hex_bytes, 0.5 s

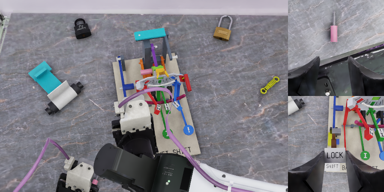R -33 644 219, -17 45 87, 98 -1 20, 33. L -169 796 75, 20 80 57, 94 0 -33, 48. Camera 868, -1 91 42, 100 1 0

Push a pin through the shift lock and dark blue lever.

7F98017FB7F57FD7F3FFF800800800800800800770
